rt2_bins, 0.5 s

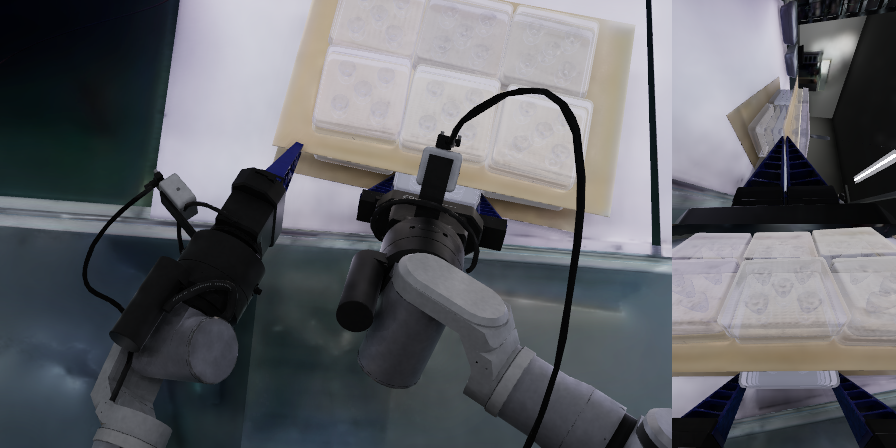R 518 -68 43, 76 -11 -64, -14 -99 0, 103. L 534 102 91, 92 -30 -26, 25 -8 97, 5. Camera 132 21 1118, 29 2 -96, 8 -100 0

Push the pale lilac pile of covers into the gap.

0 102 132 129 128 128 128 0 128 128 128 128 128 128 255
